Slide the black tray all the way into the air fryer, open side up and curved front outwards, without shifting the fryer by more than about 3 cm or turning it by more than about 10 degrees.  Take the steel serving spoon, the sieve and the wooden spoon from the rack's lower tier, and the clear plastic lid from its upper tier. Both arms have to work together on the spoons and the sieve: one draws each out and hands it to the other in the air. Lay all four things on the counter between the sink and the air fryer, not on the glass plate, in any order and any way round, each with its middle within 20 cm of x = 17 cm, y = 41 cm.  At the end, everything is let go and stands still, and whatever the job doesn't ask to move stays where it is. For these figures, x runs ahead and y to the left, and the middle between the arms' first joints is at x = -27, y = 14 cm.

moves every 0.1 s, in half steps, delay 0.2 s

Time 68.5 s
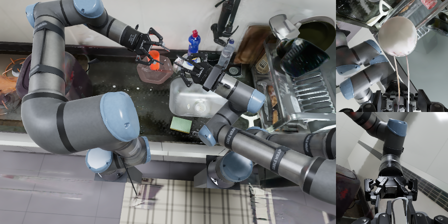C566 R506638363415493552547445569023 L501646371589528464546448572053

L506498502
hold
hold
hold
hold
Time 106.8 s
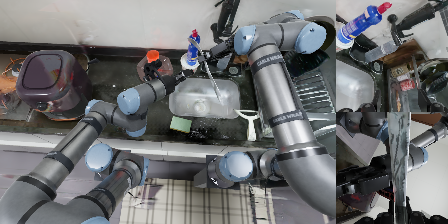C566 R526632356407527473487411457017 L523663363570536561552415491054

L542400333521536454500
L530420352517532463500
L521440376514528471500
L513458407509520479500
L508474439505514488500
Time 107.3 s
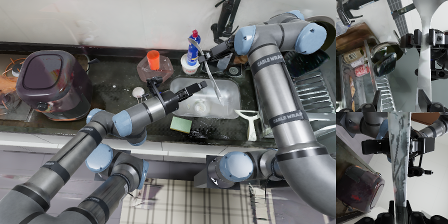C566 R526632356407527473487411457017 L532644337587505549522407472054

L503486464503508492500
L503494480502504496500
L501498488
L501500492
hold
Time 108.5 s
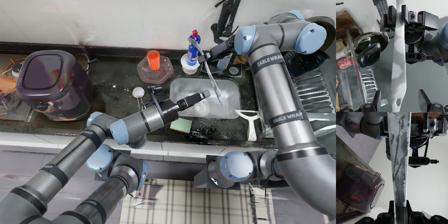C566 R526632356407527473487411457017 L533642329590499544514406469054

L582496532
L568498525
L547500515
L527500508
L514498503
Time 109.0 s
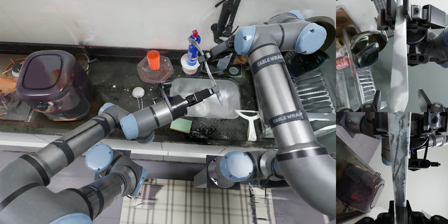C566 R526632356407527473487411457017 L542641333591499542513406468054

L506498502
L504498502
hold
hold
hold
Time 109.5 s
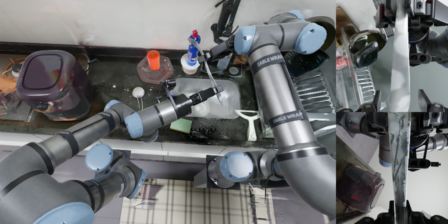C566 R526632356407527473487411457017 L544641333591498542513406468054

hold
hold
L498500498500500500460
L498500498500500500460
L500502498500500500460
hold
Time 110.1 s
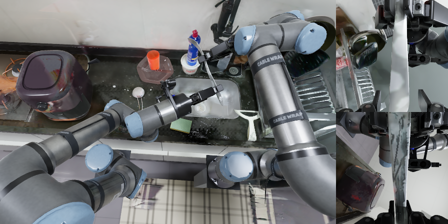C566 R526632356407527473487411457017 L544641334591498542513406467054

L500502498500500500460
L500500498500500500468
L500500498500500500473
L500500500500500500473
L500500500500500500473
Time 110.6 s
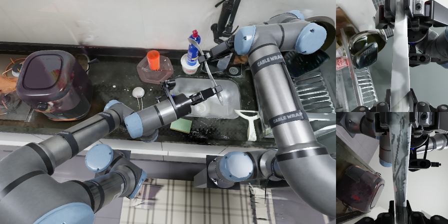C566 R526632356407527473487411457017 L544641333591498542513406467027

hold
R500500500500500500538
R500498500500500500538
R500498500500500500538
R500498500500500500538
R500500500500500500528
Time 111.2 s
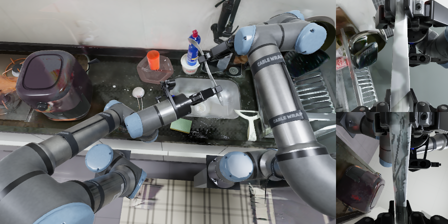C566 R526632356407527473487411457026 L544641333591498542513406468027

R500500500500500500513
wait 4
R506498504
R525496512
R550490523500502498500
R574484529
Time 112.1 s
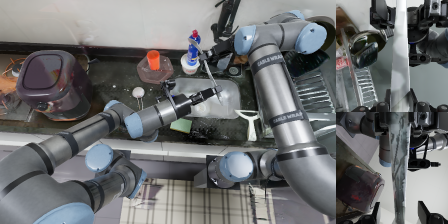C566 R526631356407527473487411457054 L544641333591498542513406468027

R590476528
R594472523
R579474514500498502500
R557480508
R534488504
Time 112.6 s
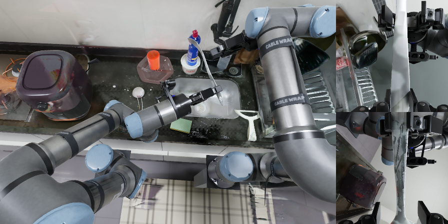C566 R537628360407527474486411457054 L544641333591498542513406467027

R518494503
R510498501
R506500502
R504500500
hold
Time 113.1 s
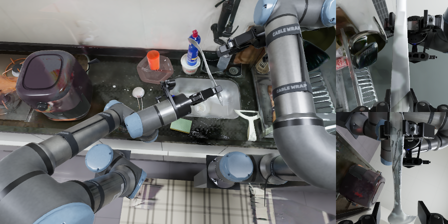C566 R541627360407526473487411457054 L544641333591498542513406467027

hold
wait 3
L498504506
L496512524502494506490
L486524551503488512490
L474542586505478520490
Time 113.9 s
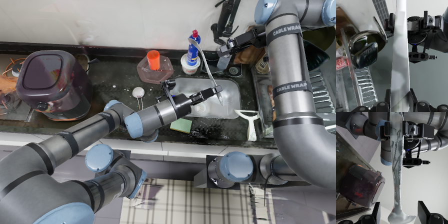C566 R542627361407527473487411457054 L544641334591498542513406468027

L457562623506468530490
L437584659505460540490
L415606684506454550490
L388628704502450560490
L405604659501460548490
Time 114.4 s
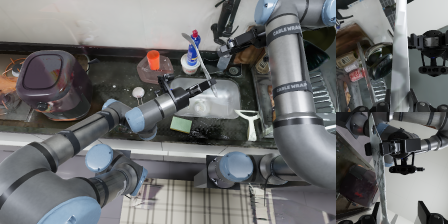C566 R542627360407527473487411457054 L540648347585507553528410468027

L379618665500460554490
L353634667494460563490
L377610631496468550490
L343632637490466561490
L313650634485466569490
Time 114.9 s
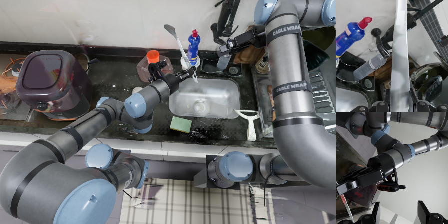C566 R542627360407526473487411457054 L524665374566528570558422476027

L343624603486472557490
L310642598479472566490
L283658584471474572490
L322628561474480558490
L293644547466482565490
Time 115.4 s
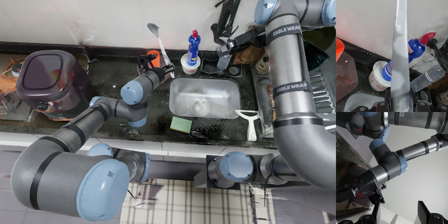C566 R542627360407526473487411457054 L497687394539553576584447494027

L275654524457486567490
L316622511464490553490
L297634490456492555490
L287638467448496554490
L273646442438500555490
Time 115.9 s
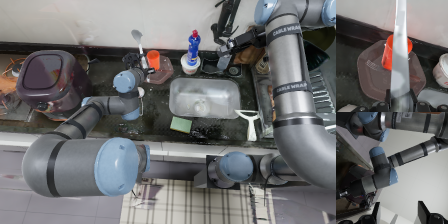C566 R542627360407526473487411457054 L469707399514573567596474507027

L320614447449502542490
L324610426445506538490
L333604410442508532490
L336602391436512529490
L343598379434514525490
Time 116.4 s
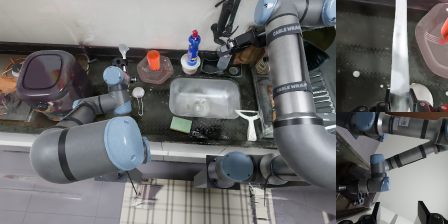C566 R542627360407526473487411457054 L440725393494589545599501511027

L361586376437516516490
L383572380443514512490
L406558392450514506490
L429544409460512503490
L449530433470508502490
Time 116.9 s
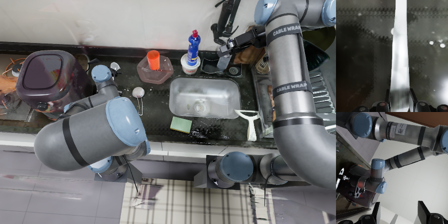C566 R542627360407526473487411457054 L416740375485598513599515500027

L469518456480506501490
L482510473488502501490
L489506485494502500490
L493502492
L494500496
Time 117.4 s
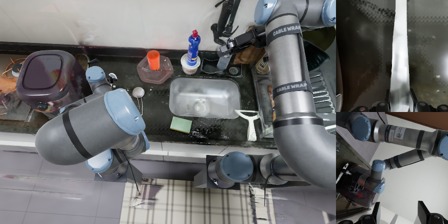C566 R542627360407526473487411457054 L411744367485599502599515494027

L496500496
L498500496
hold
hold
hold
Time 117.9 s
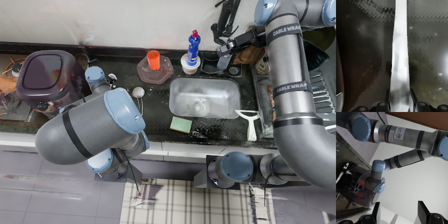C566 R542627360407526473487411457054 L410744366485599501599515494027

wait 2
L500512502
L500524502
L500536502
L500534502
L500532500
L500528500
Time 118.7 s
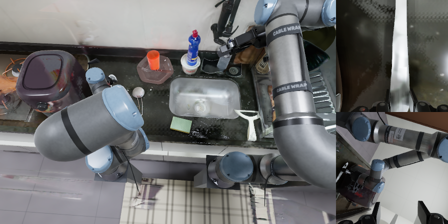C566 R542627360407526473487411457054 L410746366484599501599516494027

L500520500500500500527
L500514500500500500527
L500508502500500500527
L500504502500500500527
L500502502500500500526
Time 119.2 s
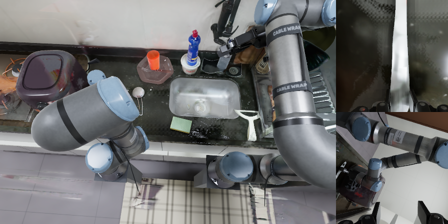C566 R542627360407526473487411457054 L410750366484599501599516494027

L500502500500500500512
hold
hold
hold
hold
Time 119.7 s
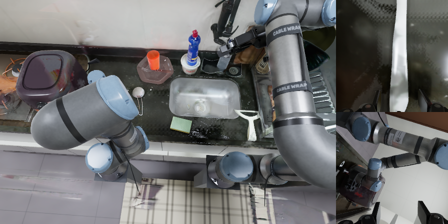C566 R542627360407526473487411457054 L410750366484599501599516494053

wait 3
L504462500
L506424500
L520390501
L534370500
L546360499
L556358496
L562356496
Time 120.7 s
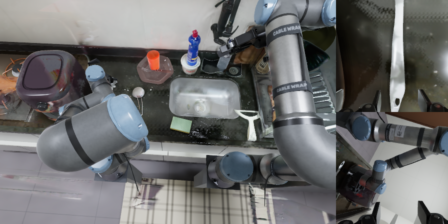C566 R542627360407526473487411457054 L412739366485599501599515494053

L566356495
L550390496
L534424498
L520456497
L510476499
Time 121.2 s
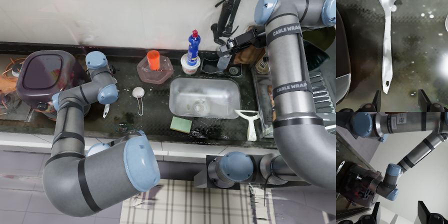C566 R542627360407526473487411457054 L421718366485599501599516494053

L504488500
L502494500
hold
hold
L498504500
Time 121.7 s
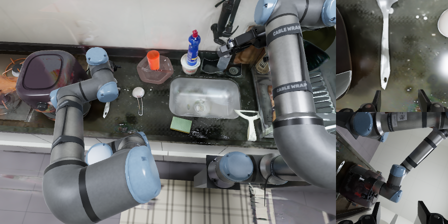C566 R542627360407526473487411457054 L423715365484599501599516494053

L498504500
L498504502
L498504500
hold
hold
hold
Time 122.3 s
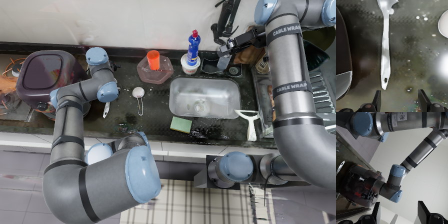C566 R542627360407526473487411457054 L423715366484599501599516494053

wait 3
R504502502500502498500
R523508506504508498500
R551518514508516493500
R586532520513524491500
R624544523519536485500
R662556523525546480500
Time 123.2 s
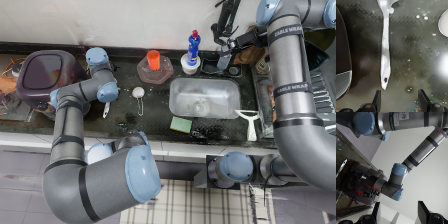C566 R545628362407528478484412456054 L422715365484599501599516494053

R696568518528556474500
R727576508530566468500
R754580492529574462500
R702562488522558468500
R716562469522564464500
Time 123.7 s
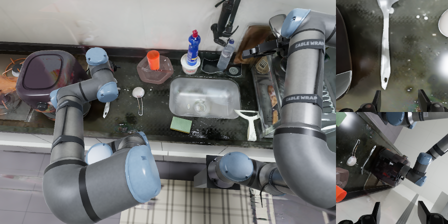C566 R573637365409541508461422452054 L422715366484599501599516494053

R731564448519570461500
R757566420519582455500
R708552429515568463500
R716550404513574461500
R716548380511578457500
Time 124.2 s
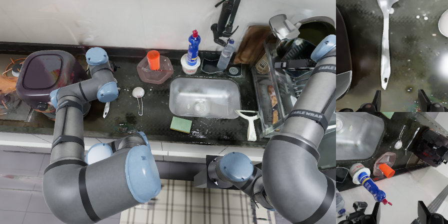C566 R604646360425553540434436462054 L422715366484599501599516494053

R726546350509586453500
R677536373505570464500
R670530356503572462500
R657524342503572464500
R650520327501574462500
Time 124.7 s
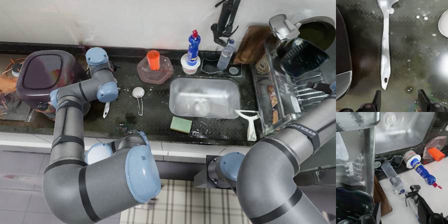C566 R636653343460563567412454490054 L422715366484599501599516494053

R636516322501572462500
R614512329500566466500
R588508353498556472500
R560506389499542480500
R537504427499528488500
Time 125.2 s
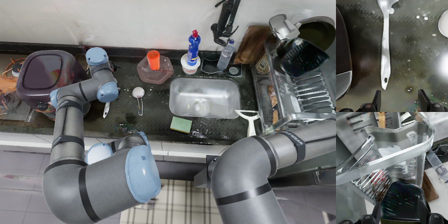C566 R659656316502566575407473526054 L422715366484599501599516494053

R519502457499516492500
R508502477500508496500
R503502490
R502502494
hold
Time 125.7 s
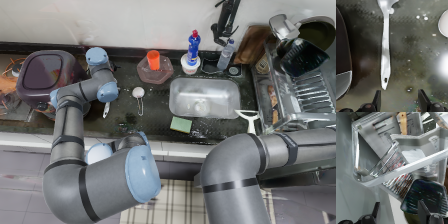C566 R664656308514566574409478537054 L422715366484599501599516494053

hold
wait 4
R500510500500498500500
R504544498500492498500
R507592491500484494500
R505646486499476488500
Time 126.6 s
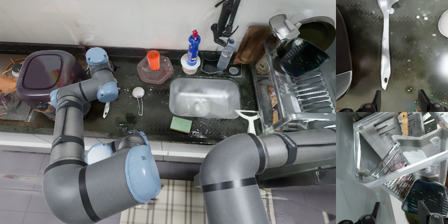C566 R664657307515566574409479537054 L422715366484599501599516494053

R496696478501468484500
R478732471503464480500
R454752467504460478500
R456696473505468482500
R436692472507468481500
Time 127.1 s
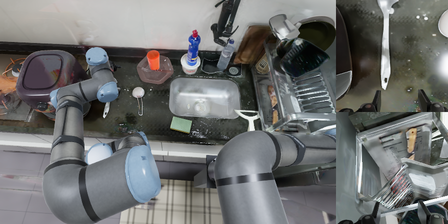C566 R664680305509565575404485525054 L422715366484599501599516494053

R422680475509470481500
R410670476511472481500
R410650480511474481500
R425612485509480485500
R447574492505486490500
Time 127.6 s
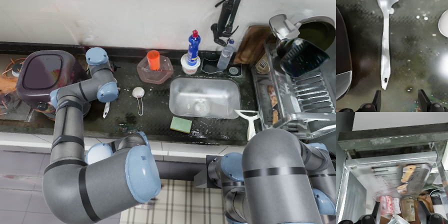C566 R655710300503562578400494508054 L422715366484599501599516494053

R468542496504492494500
R482522497
R492510499
R496504500
hold
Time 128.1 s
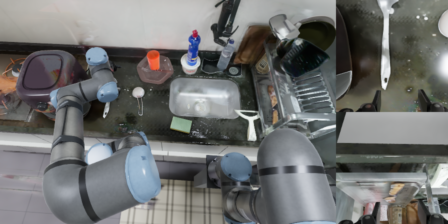C566 R647721299500560580400500500054 L422715366484599501599516494053

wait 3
R502502502
R505508510
R510516521498500500500
R515526537
R518534551494498500500
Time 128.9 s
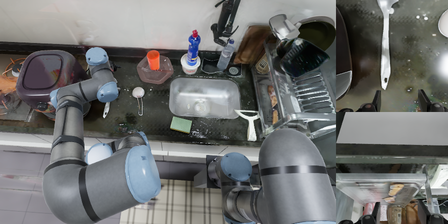C566 R647722299500559580400500500054 L422715366484599501599516494053

R519542565
R517546577
R512548587
R507546594
R499542598
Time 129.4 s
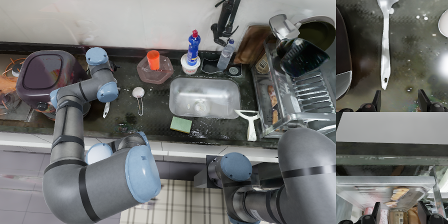C566 R649727307500561579400500500054 L422715366484599501599516494053

R493538597
R485532593502500500500
R480526586
R479520576504500500500
R480514562
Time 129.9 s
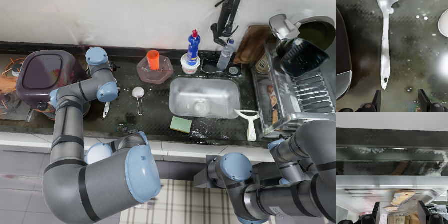C566 R649733321500561579400500500054 L422715366484599501599516494053

R483508545
R488506529
R493502517
R497502510
R498500504
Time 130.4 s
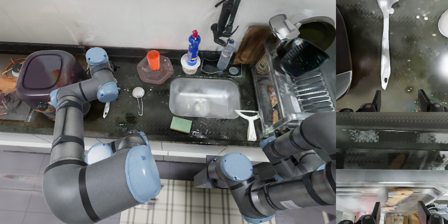C566 R646735330500560580400500500054 L422715366484599501599516494053

hold
hold
hold
R501510514
R501528536
R499536548502502500500
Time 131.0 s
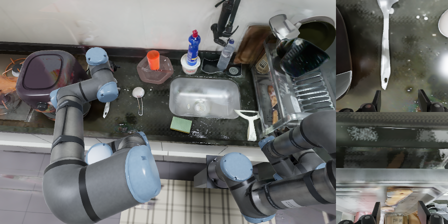C566 R646735331500560580400500500054 L422715366484599501599516494053

R501532542
R500522530
R501512518
R501506508
R502502504
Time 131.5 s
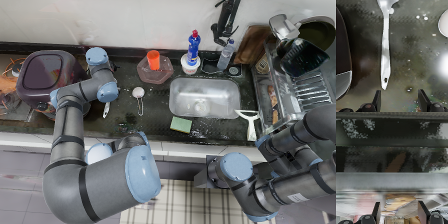C566 R646739336500560580400500500054 L422715366484599501599516494053

hold
hold
hold
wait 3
R498502500500500500460
R498502500500500500460
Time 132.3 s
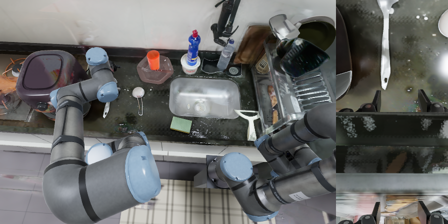C566 R646740337500559581400500500054 L422715366484599501599516494053

R500502500500500500460
hold
R498502500500500500460
R498502500500500500461
R498500500500500500461
